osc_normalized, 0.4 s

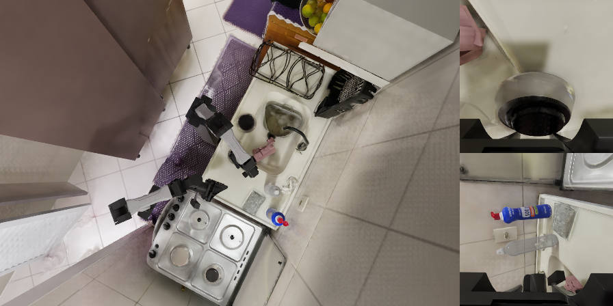R 339 -15 279, 91 11 -40, -40 -3 -91, 46. L 287 187 108, -29 14 -95, -43 -90 0, 44. Camera 345 42 1466, -5 9 -99, 89 46 0

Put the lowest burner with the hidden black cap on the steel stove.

[0.006, -0.008, 0.002, -0.002, -0.003, 0.000, -0.32, 0.166, -0.078, -0.008, -0.008, -0.013, -0.003, -0.19]
